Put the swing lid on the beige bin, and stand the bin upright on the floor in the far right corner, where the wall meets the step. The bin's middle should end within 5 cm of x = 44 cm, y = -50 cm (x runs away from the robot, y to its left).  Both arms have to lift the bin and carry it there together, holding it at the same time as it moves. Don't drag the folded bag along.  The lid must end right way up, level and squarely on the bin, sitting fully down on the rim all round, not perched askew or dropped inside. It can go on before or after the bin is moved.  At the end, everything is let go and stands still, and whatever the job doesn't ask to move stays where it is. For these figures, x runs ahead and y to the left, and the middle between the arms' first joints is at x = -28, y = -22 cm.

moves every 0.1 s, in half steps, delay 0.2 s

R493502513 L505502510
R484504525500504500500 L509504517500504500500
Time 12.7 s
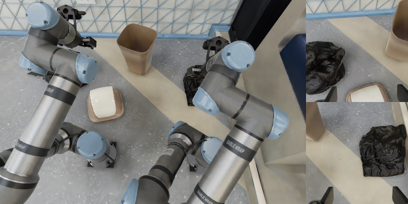C563 R551658363499589545600503496087 L422657399500588548600501497087

R464512559498508500494 L523512540500508498495
R444518586498512500494 L532516560500512496495
R421526622496516502489 L549524589500516496489
R401530650496520502489 L560528612500520494489
R388534667496524502488 L572534631502522494487
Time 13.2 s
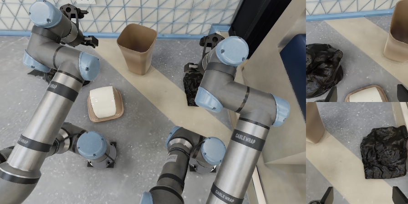C563 R548659369500590544600503494085 L424658402502588547600501494086

R379534677496524500489 L579538643501524492488
R375536684496526500487 L581540649501526492487
R373538686496526500488 L583542652501526492489
R373538686498526500487 L583542654499528492486
R373538686498526502488 L583542654499528492488
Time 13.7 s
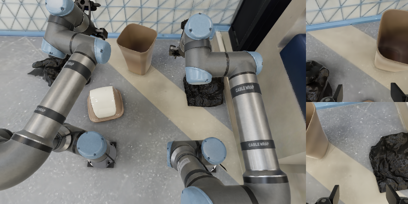C563 R532664393505591541598503482071 L435663421510588547598497483072

R375538686496524502488 L583542654499528492486
R375538686496524502489 L583542652501526492488
R382536675496524502488 L574538637501524492487
R392534664496522500489 L567534623502522494489
R411528633498518500493 L553528598500518496493
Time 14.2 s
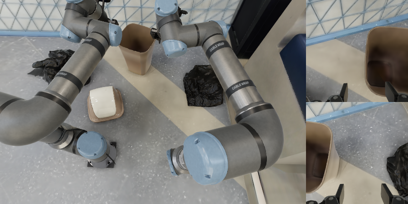C563 R512670423509592538595504468055 L449670446522587544594493468054

R431524603498514500494 L540520575500514496495
R455518567498510500500 L526514550500508498500
R473512540498506500500 L516508531
R485506521 L507504518
R493504511 L505502510
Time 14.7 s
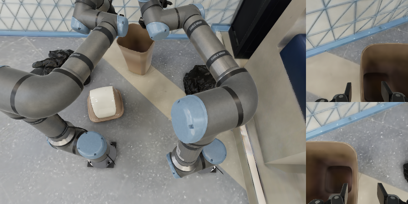C563 R501673440512592536592503461048 L455674459527587542591491461048

R496502506 L502500506
R498500504
hold
hold
hold
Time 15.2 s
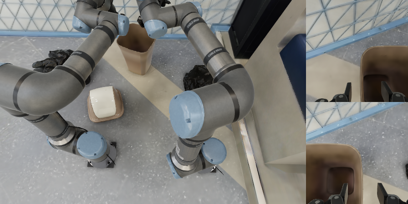C563 R500674441512593536592503460048 L456674460527587542591491460048

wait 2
R500510498 L500510498
R500522498 L500520500
R498548500 L502546502
R498570500 L502570502
R498594502500502500492 L504594504500502500493
R498612502500502500492 L504610506500502498493
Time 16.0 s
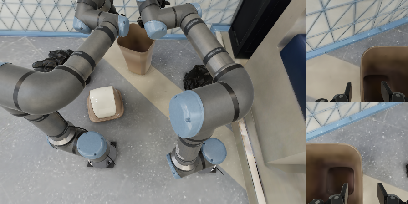C563 R500676442512593536592503460048 L456676460527586542591491460048

R500612504500502500489 L504610506500502498489
R500608504 L504608506500500500489
R500590504500500500495 L502588504500500500494
R500572502 L502572504
R502548502 L502548502
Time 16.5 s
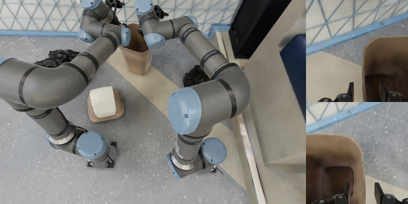C563 R500691442513593536591503459039 L457691461528586542591491459039

R502530500 L500530500
R502516500500500500463 L500516500500500500463
R502506500500500500463 L500508498500500500463
R502502500500500500463 L500504498500500500463
hold
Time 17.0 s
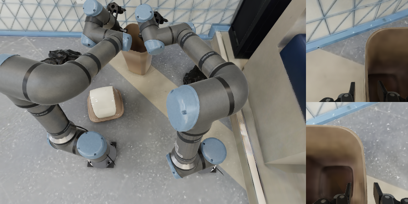C563 R500698442513593536591503459037 L457697462528586543591491459037

R500502500500500500475 L500502498500500500475
R500502500500500500489 L500502500500500500491
R500502500500500500491 L500502500498500500493
R500502500500500500491 L500502500498500500493
R500492500500500500491 L500490498498500500493
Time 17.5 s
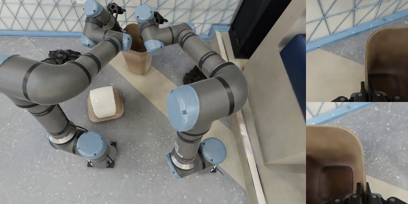C563 R500698442513593536591503459009 L457698462528586543591491459007

R500480500 L500480498
R500454500 L500452498
R500426500 L500426500
R500392502 L500390500
R502368502 L500366500
R514358505 L514358503
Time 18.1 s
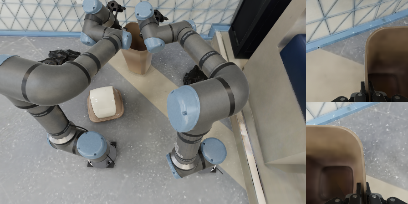C563 R500693442513593535591503459009 L457693462527587542591491460007

R529356508500498500491 L527354506502498500493
R564370519500496500491 L561368512502496500493
R594386527500492500491 L590382518502492500493
R633412540500488502491 L624408523502488500493
R662434552502484502491 L652430527500484500493
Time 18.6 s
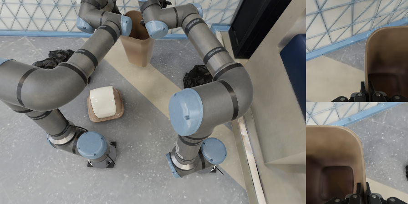C563 R503675444513593535592503460008 L460675462527587542591491460007

R685456561500478500491 L673454530500478500493
R697472568502474500491 L685470531500474500493
R704482573502472500491 L691482528500472500493
R708490575502470500491 L695488528502470500493
R708494575500470500491 L697492528502470500493
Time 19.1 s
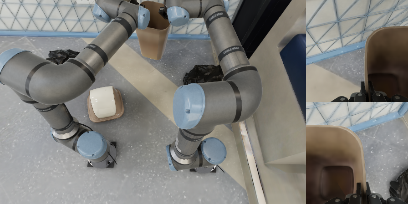C563 R530665453508593537595503470008 L485665467522587545595491470007

R710496577500468500491 L699494528502468500493
R708498579500468500491 L699496528502468500493
R708498577500468500492 L700498526500468500493
R700510574500470500492 L694508526500470500493
R694518570500474500492 L688518526500472500493
